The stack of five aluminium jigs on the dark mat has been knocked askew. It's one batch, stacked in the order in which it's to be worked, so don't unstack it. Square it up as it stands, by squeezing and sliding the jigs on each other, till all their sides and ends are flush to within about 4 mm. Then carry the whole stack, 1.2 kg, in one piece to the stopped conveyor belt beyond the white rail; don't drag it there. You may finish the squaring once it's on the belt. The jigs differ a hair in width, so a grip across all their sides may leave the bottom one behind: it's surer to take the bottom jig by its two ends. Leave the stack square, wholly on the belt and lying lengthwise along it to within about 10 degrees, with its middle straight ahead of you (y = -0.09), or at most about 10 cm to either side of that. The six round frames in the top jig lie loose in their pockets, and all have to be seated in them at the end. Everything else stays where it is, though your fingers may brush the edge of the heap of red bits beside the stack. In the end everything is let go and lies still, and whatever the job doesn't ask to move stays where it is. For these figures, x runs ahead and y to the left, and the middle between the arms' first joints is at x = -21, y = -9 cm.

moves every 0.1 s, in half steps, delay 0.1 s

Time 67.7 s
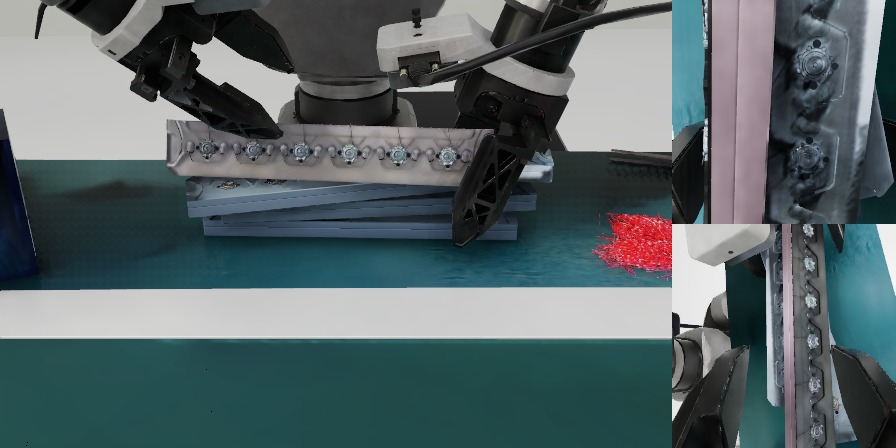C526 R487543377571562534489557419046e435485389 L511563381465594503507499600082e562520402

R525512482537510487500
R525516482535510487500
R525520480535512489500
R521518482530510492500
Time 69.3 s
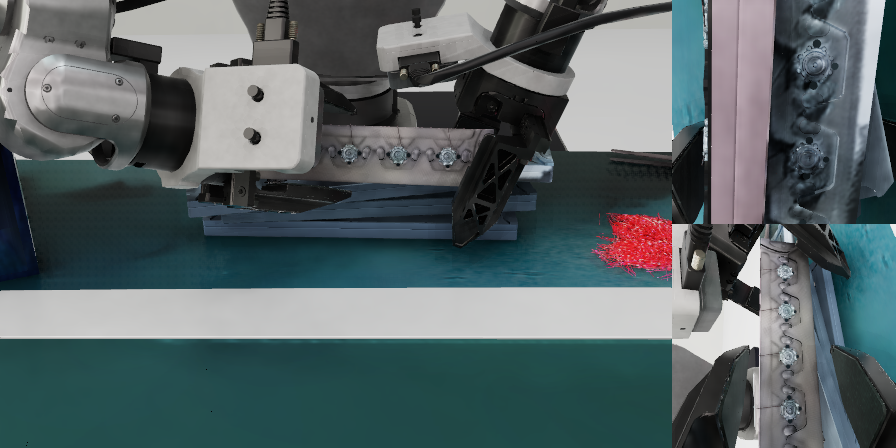C526 R496550374581535548493586450046e453503384 L511563381465594503507499600082e562520402

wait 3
R504502504504500500500
R509504509508500499500
R511506511510500499500
R511506513510502499500
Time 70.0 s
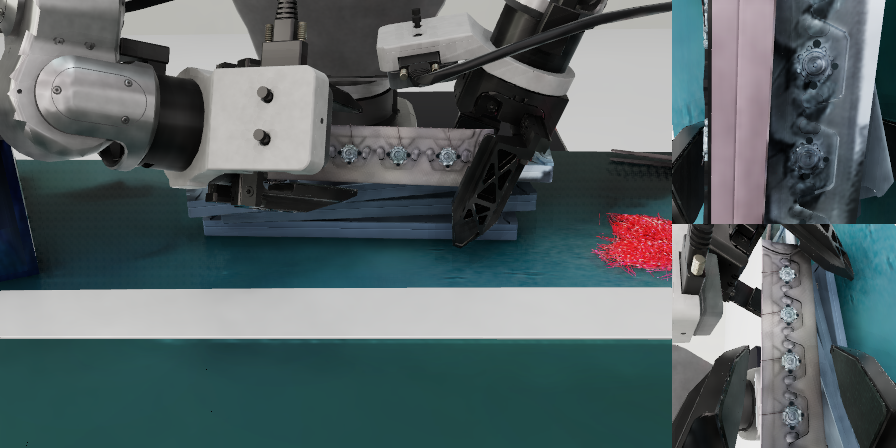C526 R498550375580533549493588452046e454503384 L511563381465594503507499600082e562520402

R511506511508502497500
R511504509508502497500
R511504507506502498500
R511502507
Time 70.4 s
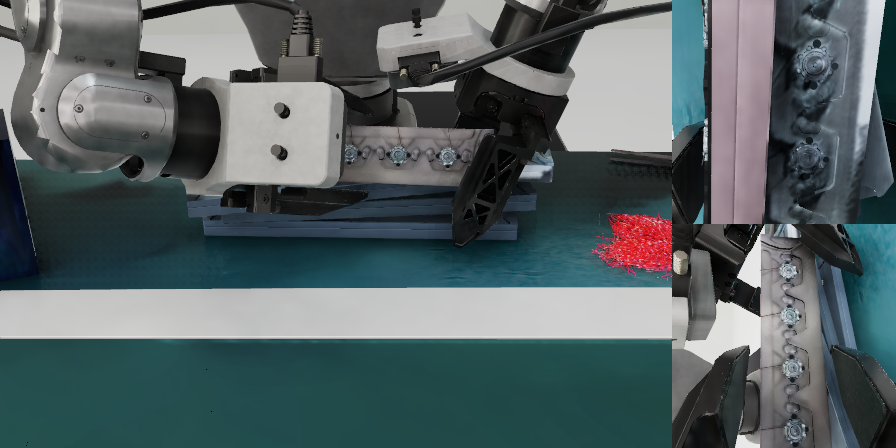C526 R499551376580531551493589455046e455505384 L511563381465594503507499600082e562520402

R508502505
R508502505504502498500
R504502504
hold
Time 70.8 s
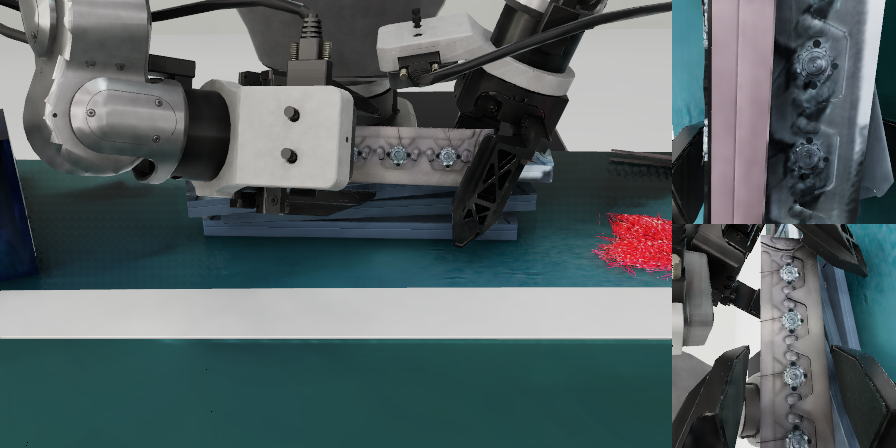C526 R500551377580531551493590456046e455505384 L511563381465594503507499600082e562520402

hold
hold
R502498500502502498495
R500498500502500498495
R500500500502500500490
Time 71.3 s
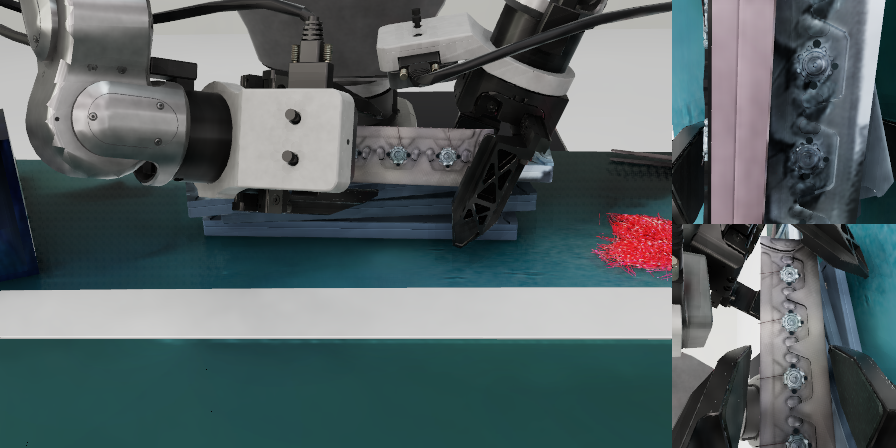C526 R500551377581530551494590457042e455505384 L511563381465594503507499600082e562520402

R500500500500500500490
R500502502500500502490
R500500502500500500490
R500500502500500500495
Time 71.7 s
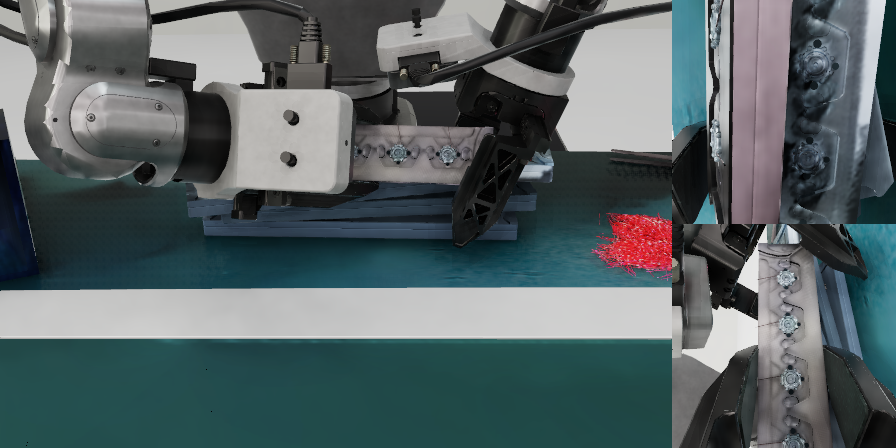C526 R500551377581530550493590457035e455505384 L511563381465594503507499600082e562520402

R500500502500500500495
R500500500500500500495
R500500500500498500505
hold
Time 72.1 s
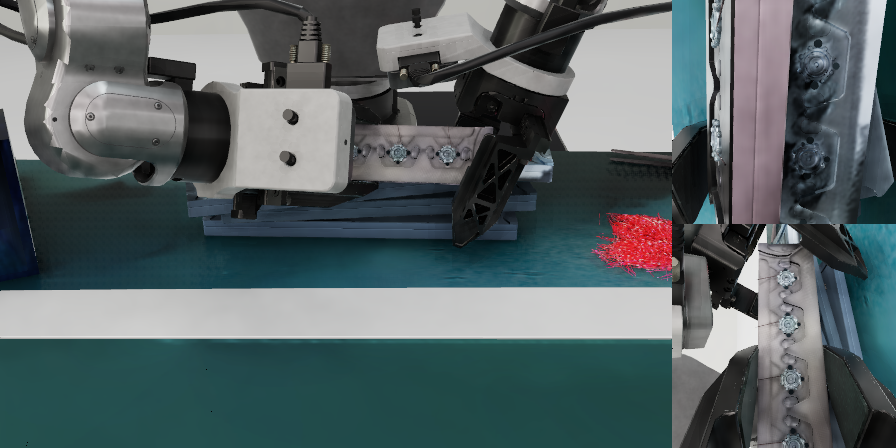C526 R500551377581530550493590457035e455505384 L511563381465594503507499600082e562520402

hold
hold
hold
hold
hold
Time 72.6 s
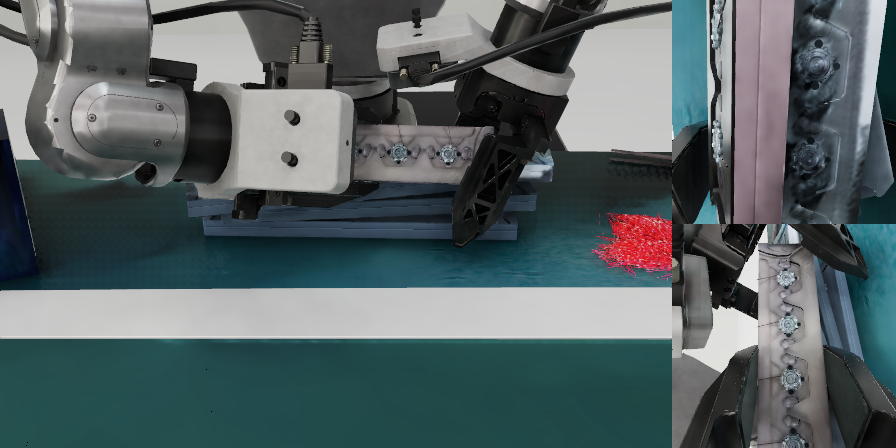C526 R500551377581530550494590457035e456505384 L511563381465594503507499600082e562520402

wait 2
R500500500500500500490 L504492500
L506484500
L510474499
L514470499
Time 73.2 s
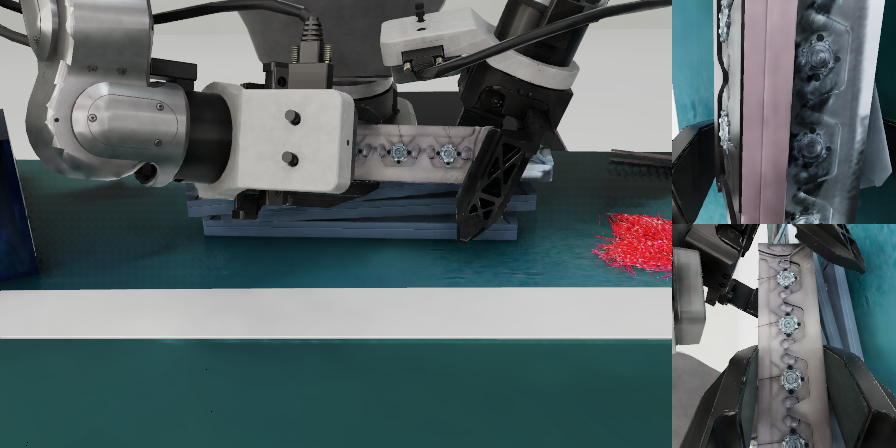C526 R500551377581530550494590457035e456506384 L512561380466594502507500600082e563518402

L520470499500498502500
L524468498500500506500
L530468500501500512500
L534466500501502516500
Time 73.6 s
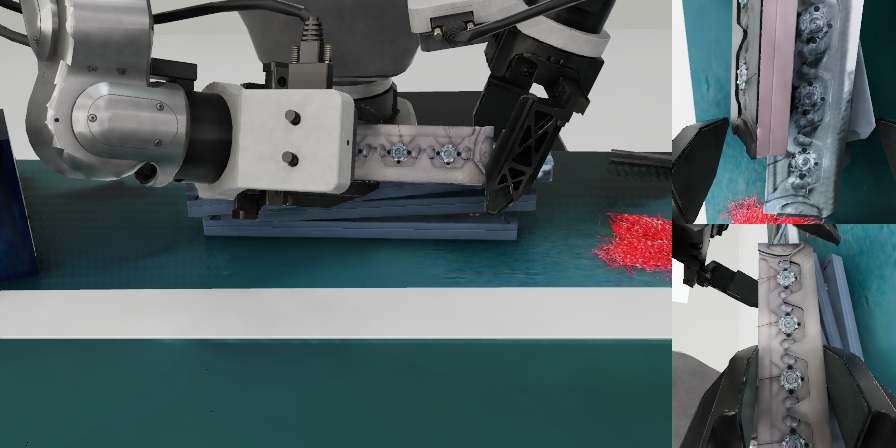C526 R500551377581530550494590457035e456506384 L517556380464593503506499600082e566515405

L532466498499502518500
L532466494499500518500
L526472492499500516500
L520478493497500512500
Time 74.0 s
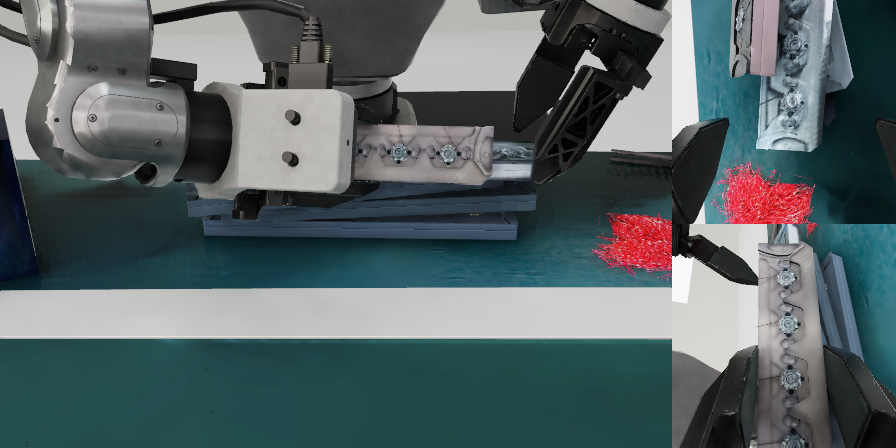C526 R500551377581530550494590457035e456506384 L523552381456590504506499600082e571512411

L510486493499500508500
L504492496
L502496498
hold
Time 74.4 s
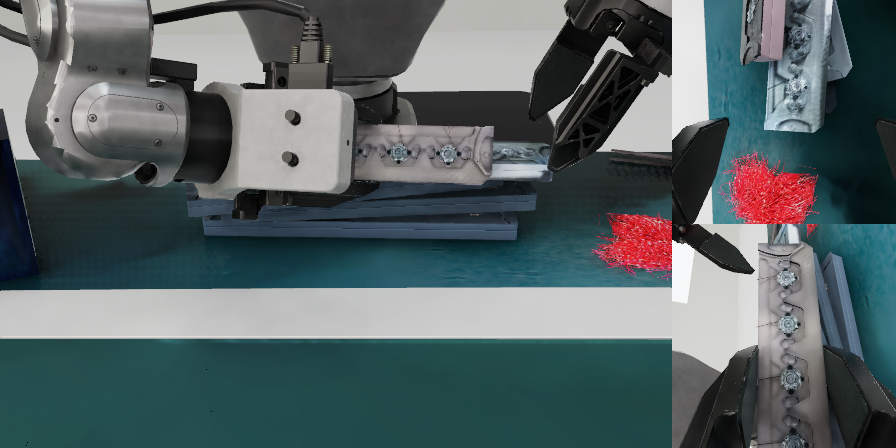C526 R500551377581530550494590457035e456506384 L524550380453588503507500600082e572511414

hold
hold
hold
hold
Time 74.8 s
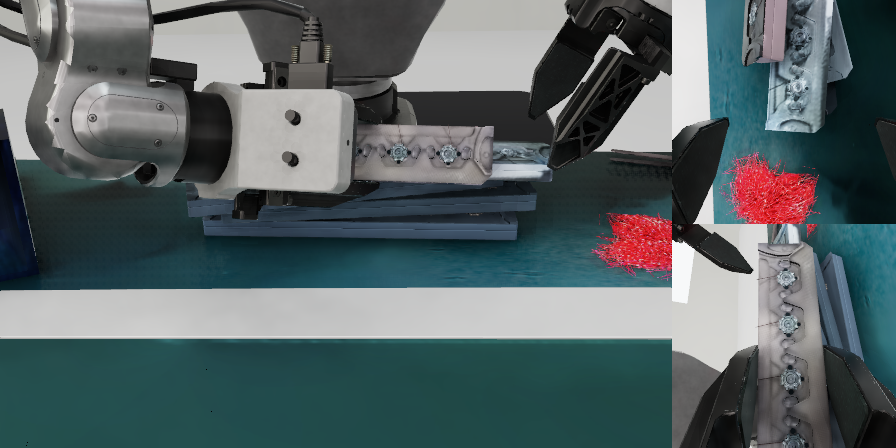C526 R500551377581530550494590457035e456506384 L524550380452588503506500600082e572511414

hold
hold
R500498500498500500490
R500496500494500500490
R500496498488500503490
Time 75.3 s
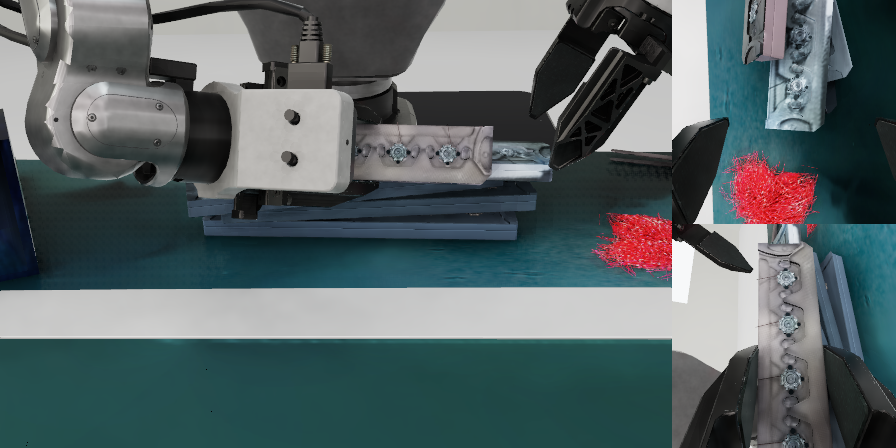C526 R500551377581530550493590456035e455505384 L524550380452588503506500600082e573510414

R502494498484500501490
R506494500478502502490
R508492499472502500490
R512492501466500500490e453482511
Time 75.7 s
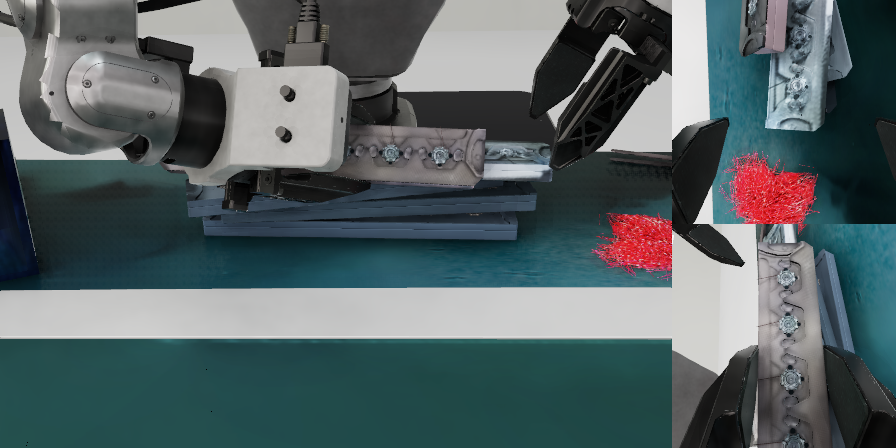C526 R499551377580540546490583445035e449501384 L525550380452588503506500600082e573510414

R516490501460500501490e455486513
R516488501452498501490
R518488505448498502490
R521488509446496502490
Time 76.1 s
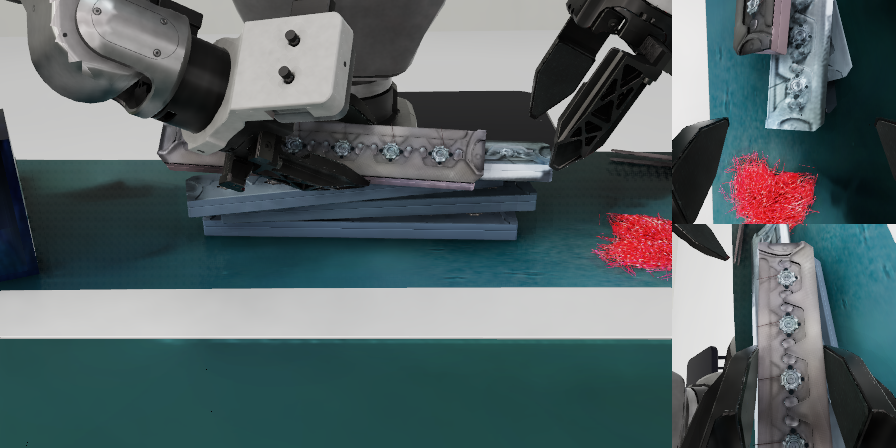C526 R499551377578551535487569429035e441498386 L525550380452588503506500600082e573510414

R523488510444496502490
R523490514444496502490
R523490516446496502490
R524492520450494502490
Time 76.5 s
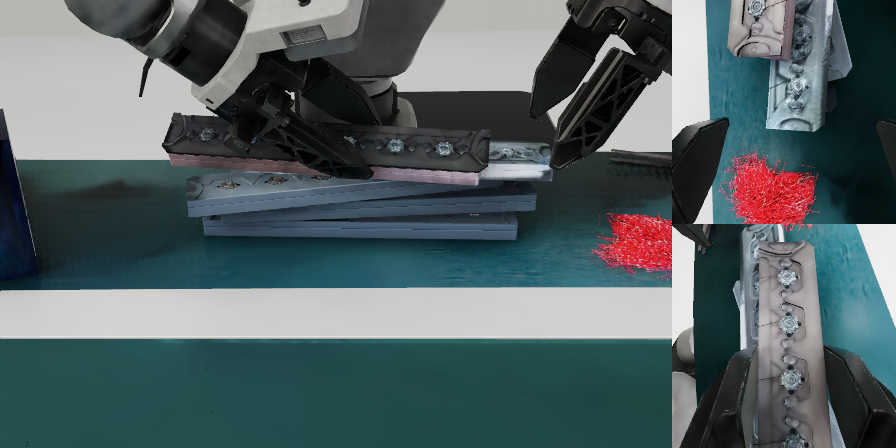C526 R500551377575565513484537408035e435494389 L525550380452588503506500600082e573510414

R522492523456494501490
R520494523464494499490
R518496523470494498490
R516496521476496498490
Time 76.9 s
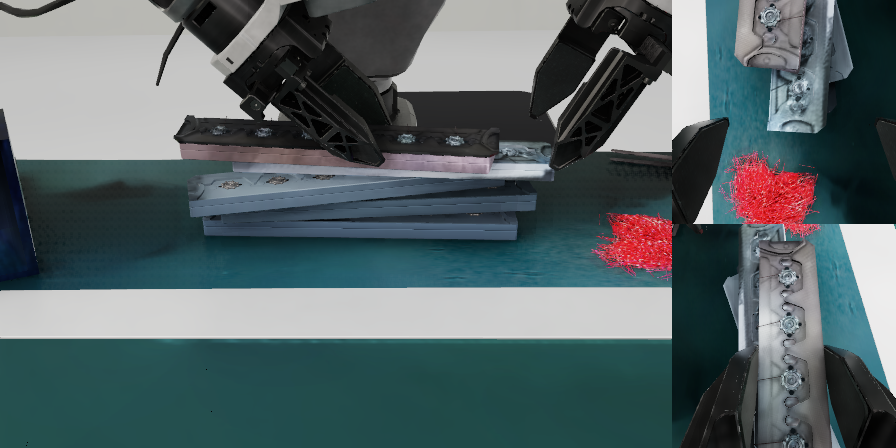C526 R502551378572569499484515402035e433493391 L525550380452588503506500600082e573510414

R514498521480496497490
R511498519490496497490
R511498517498496496490
R511498517502496496490
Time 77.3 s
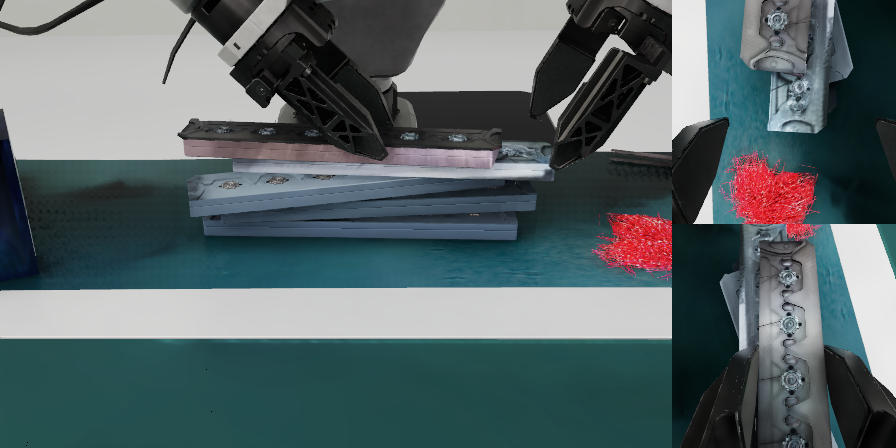C526 R502551379572569491485503401035e432494391 L525550380452588503506500600082e573510414

R509498515504496496490
R509498515
R509498515504496496490
R509498513
R509498513
R509498513
R509498513
R509498513
R509498513
R509498513
R509498513
R505498510502498498490
R502500504
R500500500500500500490
R498502498
hold
